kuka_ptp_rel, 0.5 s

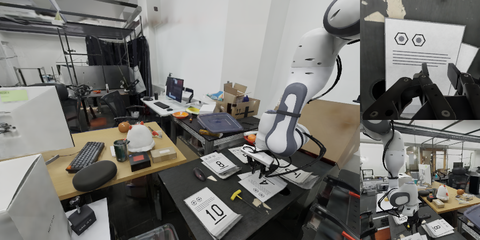R joints -10 45 -4 -136 -5 183 87, 446 -107 82, 3 -4 -100, 99 -11 3, 35. Camera 241 588 615, 72 -60 -36, -64 -77 0

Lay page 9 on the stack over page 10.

PTP_REL {A1 -23.49, A2 -1.10, A3 1.71, A4 -0.29, A5 2.03, A6 -1.80, A7 -23.92}
GRIP(34.5)
